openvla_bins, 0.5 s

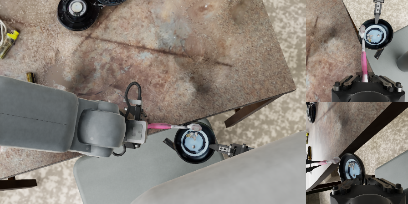R 152 114 1030, -75 -12 65, 62 21 76, 6. L -11 58 983, 33 2 94, -8 100 0, 13. Camera 1009, 0 -18 -98

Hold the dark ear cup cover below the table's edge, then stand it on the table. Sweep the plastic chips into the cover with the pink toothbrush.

128 128 128 128 128 128 0 127 126 128 128 128 127 0
